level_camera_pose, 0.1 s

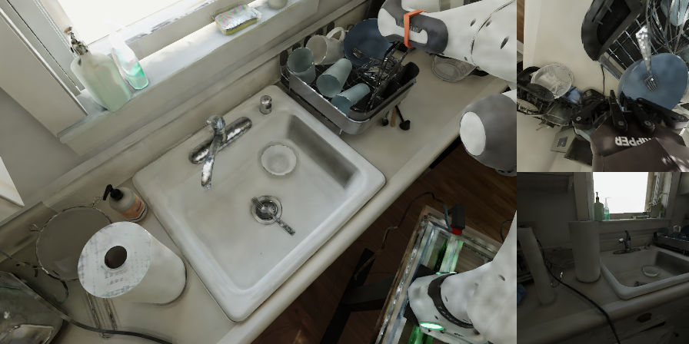R 457 616 820, 20 91 37, -98 17 12, 15. Camera 806, -1 88 47, 100 1 0
R614654455520591537402517512015

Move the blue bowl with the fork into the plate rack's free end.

R613654455519591538402516512030
